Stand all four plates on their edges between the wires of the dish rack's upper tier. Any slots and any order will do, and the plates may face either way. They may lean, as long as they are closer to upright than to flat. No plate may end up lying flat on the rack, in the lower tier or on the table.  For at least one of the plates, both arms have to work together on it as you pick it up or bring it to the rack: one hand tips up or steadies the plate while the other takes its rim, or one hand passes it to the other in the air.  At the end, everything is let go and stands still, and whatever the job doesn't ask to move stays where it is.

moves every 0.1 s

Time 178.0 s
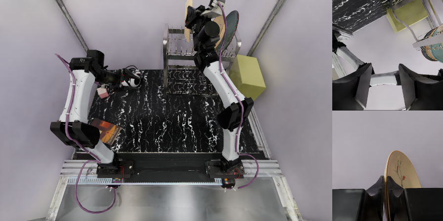C559 R527573424493452587588539529007 L464629364569568525510457590047

R500490495504498502494
R500493497
R500496498
hold
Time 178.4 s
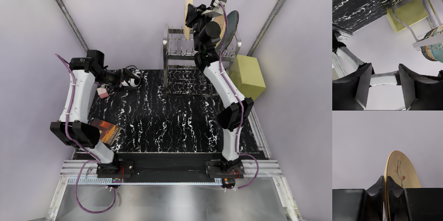C559 R527570423492448585586540531007 L464629364569568525510457590047

hold
hold
R501501498
R503503497
R505511495
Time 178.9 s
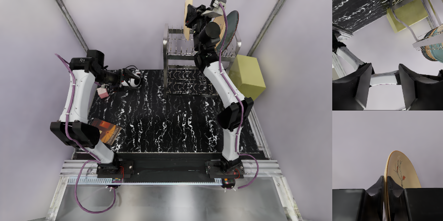C559 R527572424492449586586539532007 L464629364569568525510457590047

R507516492
R509517488
R510507481504500502494
R511495476508500503494
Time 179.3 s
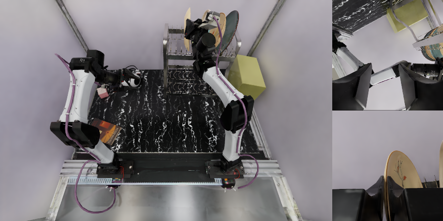C559 R528588427491456589588539528007 L464629364569568525510457590047

R507493476509499504494
R507491478509499504494
R508494482507500503494
R507496485504500502494
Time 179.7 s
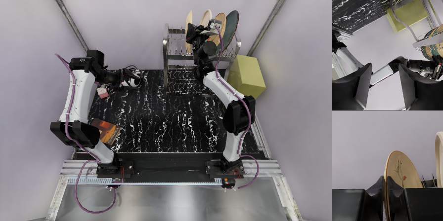C559 R530590424492450586587539531007 L464629364569568525510457590047

R506497487
R503498489500500500520
R502498491499500500520
R502498493498500500518
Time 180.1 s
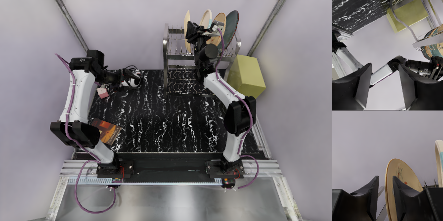C559 R531587421493444583586539534024 L464629364569568525510457590047

R500508498494501498500
R497521506490501497500
R495530512488501495500
R495531513487501495500
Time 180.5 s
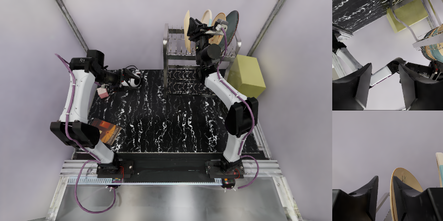C559 R532583418494440580585539536025 L464629364569568525510457590047

R499529508488501495500
R501521500490501496500
R505512483492501497510
R507502468495501499510
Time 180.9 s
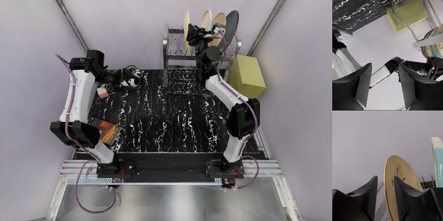C559 R532589417492447584586539533031 L464629364569568525510457590047

R507498471497501499508
R503495467498502500518
R497499466498501499517
R492510465496501498512
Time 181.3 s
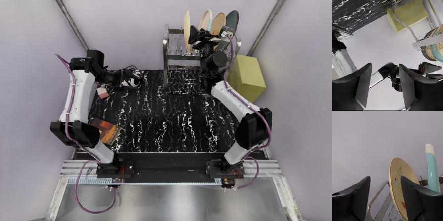C559 R534585404492446584585540533052 L464629364569568525510457590047

R492509461496501498509
R495504460498503498509
R496503462498503498507
R497503474498503498500
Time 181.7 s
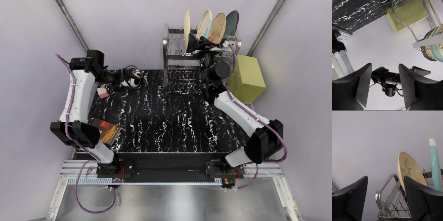C559 R532584390492446584584541535060 L464629364569568525510457590047

R497506481498503497500
R497511487497504496500
R495516489496503496500
R494513489496503496500
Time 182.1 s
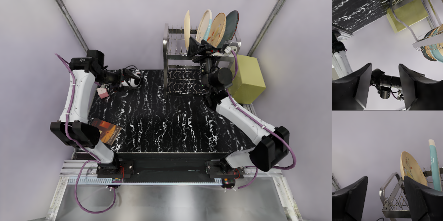C559 R532584384492446584585541534060 L464629364569568525510457590047

R496510491497503497500
R496508495497503497500
R496510497497502496500
R495511498496502496500
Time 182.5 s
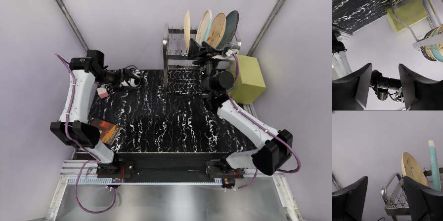C559 R532583380493445583585541534060 L464629364569568525510457590047

R495512497496502496500
R494511496496502496500
R494511497496502496500
R495512501496502496500
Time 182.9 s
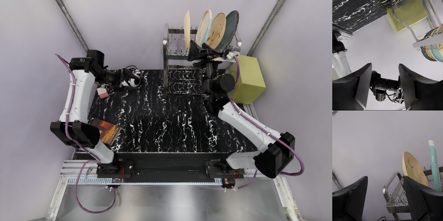C559 R532583377493445583584541534060 L464629364569568525510457590047

R495513505496502495500
R495514507496502495500
R494514507496502495500
R494513507496502495500
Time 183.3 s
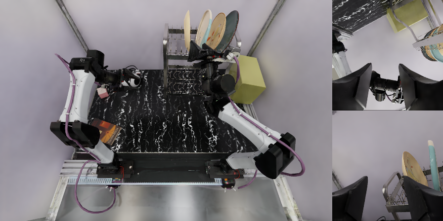C559 R532583377494445583585541533060 L464629364569568525510457590047

R494512507496501496500
R494511506496501497500
R495511506496500497500
R495509506497500498500
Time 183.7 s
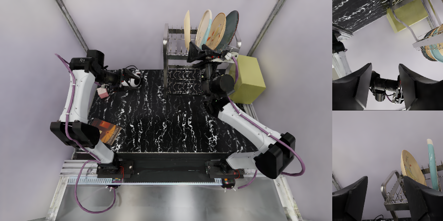C559 R532584377493447584586539532060 L464629364569568525510457590047

R496508505
R497505504
R499502502
hold
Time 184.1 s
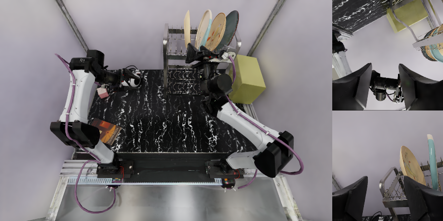C559 R531587378492449585587539531060 L464629364569568525510457590047

R501497499
R501497499
R501498499
R501498499
R501498499
R501497499
R501498499
R501498499
R501498499
R501498499
R501498499
R500498499
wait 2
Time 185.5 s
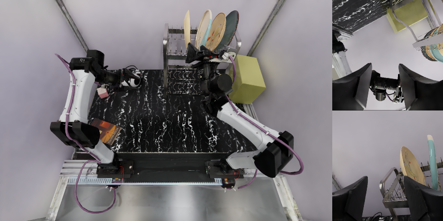C559 R531586378493448585587539531060 L464629364569568525510457590047

hold
hold
hold
hold
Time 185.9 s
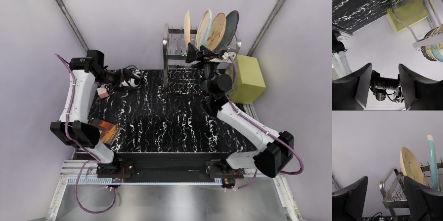C559 R531586378493448585587539531060 L464629364569568525510457590047

done
